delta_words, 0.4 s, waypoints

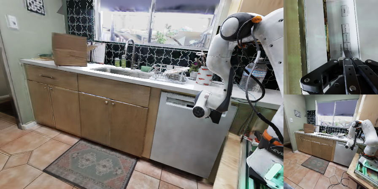R 595 393 880, 66 25 71, -16 97 -20, 0. Camera 247, 3 34 94, 99 -10 0

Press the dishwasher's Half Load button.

R right 3 near 5 cw 1 tipleft 1 close 1
